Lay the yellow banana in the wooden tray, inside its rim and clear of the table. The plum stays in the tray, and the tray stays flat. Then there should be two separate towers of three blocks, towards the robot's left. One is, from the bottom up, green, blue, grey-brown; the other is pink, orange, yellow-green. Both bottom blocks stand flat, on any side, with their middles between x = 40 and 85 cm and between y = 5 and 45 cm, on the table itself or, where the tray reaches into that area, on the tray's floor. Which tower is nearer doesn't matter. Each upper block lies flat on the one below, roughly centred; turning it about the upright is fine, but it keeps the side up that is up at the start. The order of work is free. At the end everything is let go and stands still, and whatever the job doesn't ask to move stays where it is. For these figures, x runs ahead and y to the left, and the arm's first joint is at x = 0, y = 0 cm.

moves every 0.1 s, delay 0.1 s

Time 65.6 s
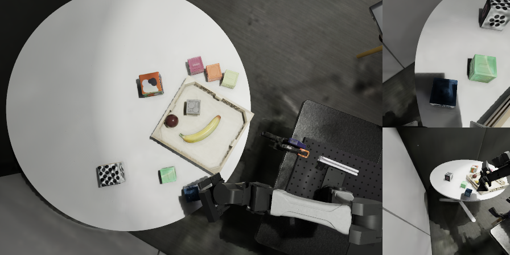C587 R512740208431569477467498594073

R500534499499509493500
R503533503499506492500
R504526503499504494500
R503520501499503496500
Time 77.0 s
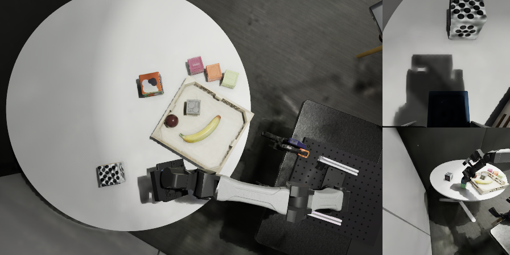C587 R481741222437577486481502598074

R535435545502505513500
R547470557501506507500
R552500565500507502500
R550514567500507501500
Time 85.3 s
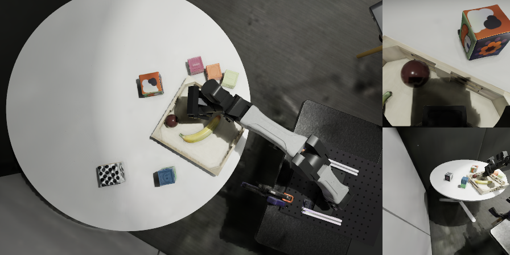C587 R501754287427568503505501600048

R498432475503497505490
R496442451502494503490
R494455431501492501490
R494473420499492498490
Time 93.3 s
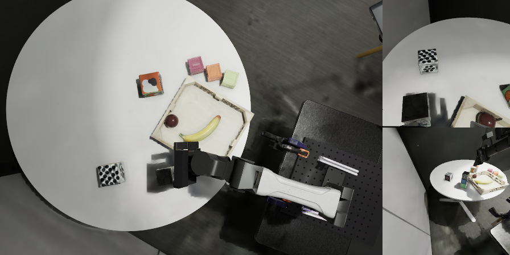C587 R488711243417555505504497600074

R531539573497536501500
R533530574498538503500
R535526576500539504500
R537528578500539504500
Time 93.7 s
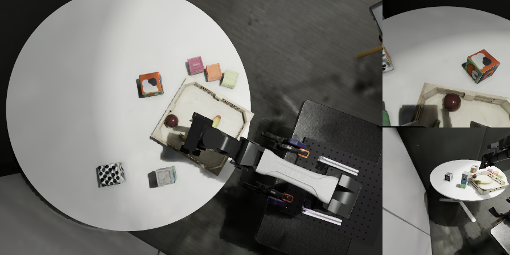C587 R496725266422553532538499593074

R539532579501539503500
R532529582502537505500
R526533584502536505500
R520548579500530501500
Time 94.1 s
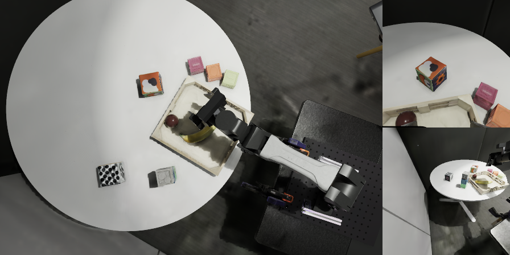C587 R505725291433542562568500573074

R515554574499526500500
R509548559499519499500
R505542548499514499500
R501535533498509498500
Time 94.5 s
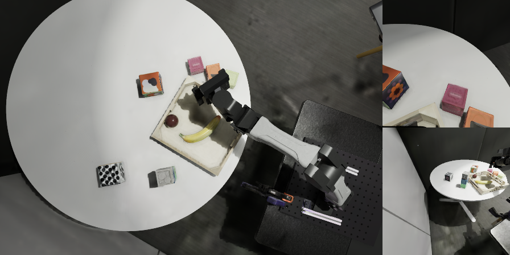C587 R509738311449542576583500556074

R500534523497506498500
R502530515497504497500
R503527511497503497500
R504524509497503497500
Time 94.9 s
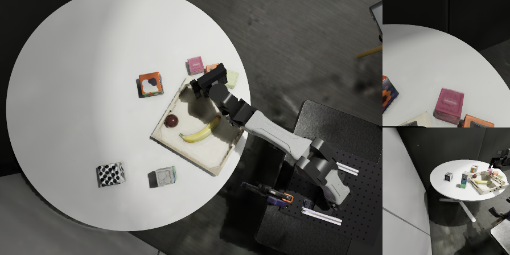C587 R508741316452541577585500553074

R504523509497503498500
R504523509498503498500
R505523508497503498500
R505522506497503498500
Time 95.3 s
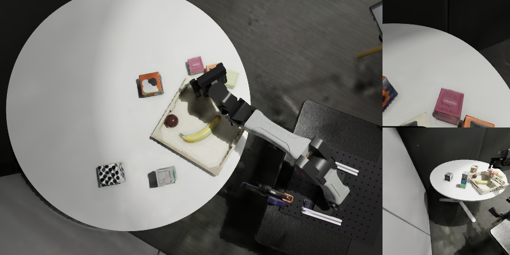C587 R508743317453542577585500552074

R504514504498502498500
R501505502
R498497501
R498496501
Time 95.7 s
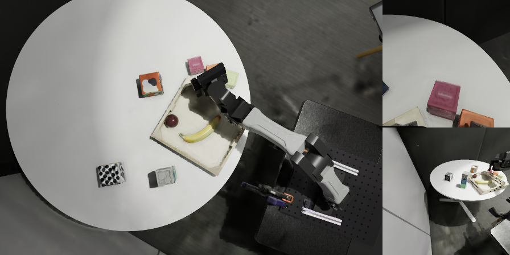C587 R510748318455545577586499551074

hold
R500501498
R500501498
R500502499
R500501499
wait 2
R495500507501501501500
R489500515502502502500
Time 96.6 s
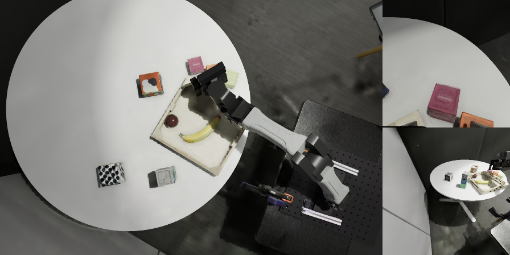C587 R509747319455544578586499550074

R484503524502503502500
R483508529501504502500
R488512528500503501500
R493514525
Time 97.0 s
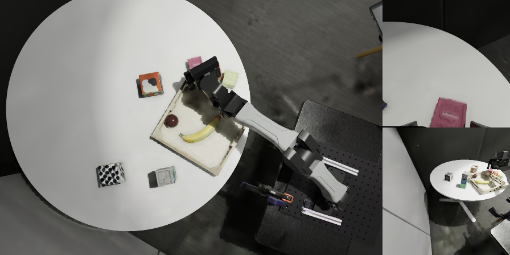C587 R503748325456543579587500549074

R499515518499502499500
R502515511499501499500
R502509505
R501504503
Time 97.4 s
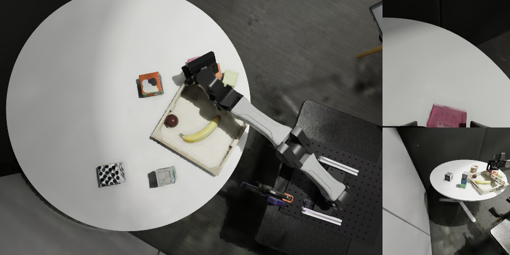C587 R502754330458544579588499547074

R500502503
R500502503
R500502503
R501502502
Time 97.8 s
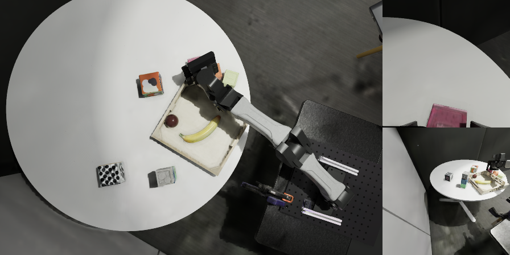C587 R502754330458544579588499547074

R501502502
R501501502
hold
hold
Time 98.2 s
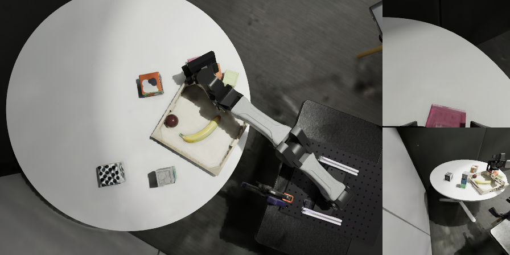C587 R502754331459544580589499546074

hold
hold
R499501500500499500460
R499501500500499500460
R500500500500499500460
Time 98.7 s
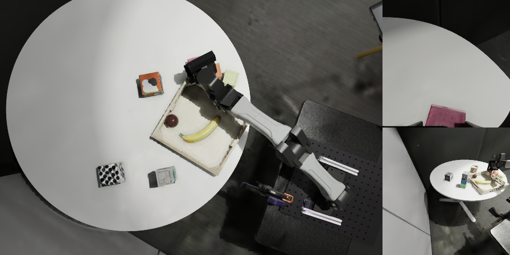C587 R502754331458544579588500547056

R500500499500500500460
R500500499500500499460
R500500499500500499460
R497477501503500502490
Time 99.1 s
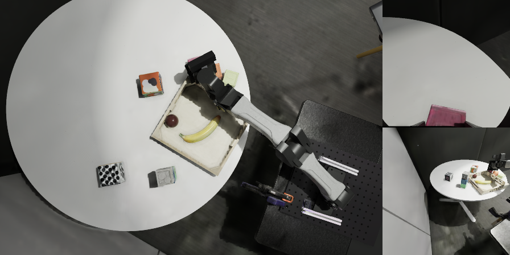C587 R502754331458544579588500547052

R495453502506500505490
R493435500508500506490
R492418499510500507490
R491411498511500508490
R492407498512501508490
R493414493510501507490
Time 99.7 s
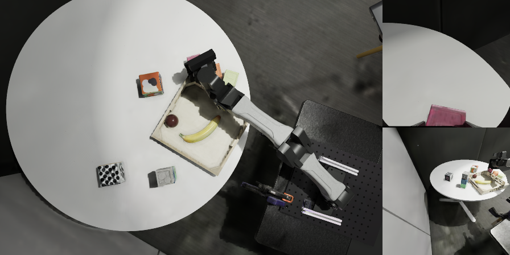C587 R502748332457541580588500547052

R493425486508500505490
R491432464506496504490
R488434444505493504490
R490441424504488503490
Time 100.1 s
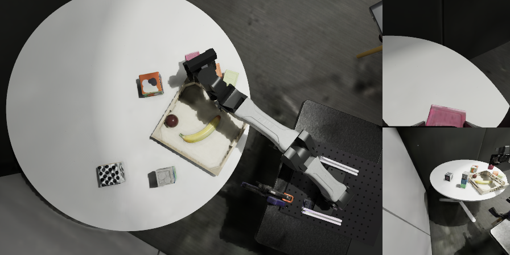C587 R500737328455538581587499549052

R492447414503485503490
R497459410502482502490
R499469411501480502490
R502478411500477500490
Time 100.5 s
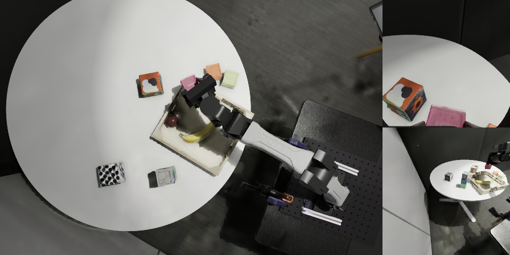C587 R497728302443536573579500562052

R503483410500476499490
R504484409500474500490
R504484409500473500490
R505486409500473500490
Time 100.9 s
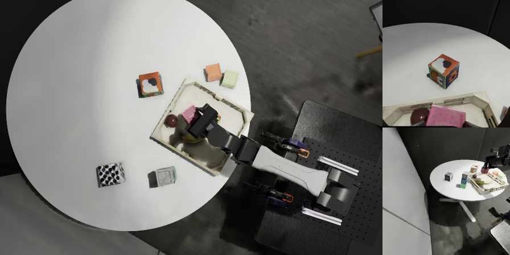C587 R498729275428541557562499579052

R506487410500473500490
R508490409500473501490
R509491409500473501490
R511494409500475501490
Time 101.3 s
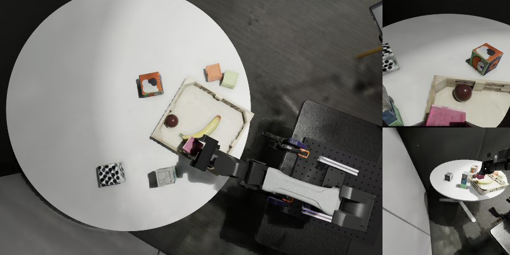C587 R500731248417544534538499593052

R513496409500476502490
R515505419501480502490
R516513431501483502490
R516525453501488501490
